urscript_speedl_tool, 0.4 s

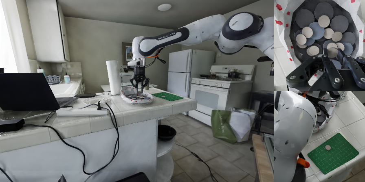R 15 170 778, 0 100 -1, 98 0 19, 29. Camera 237, 0 21 98, 100 2 0

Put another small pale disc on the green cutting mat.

speedl(in_tool([0.060, 0.095, -0.001, -0.01, 0.00, 0.06]), a=5)
rq_move(201)
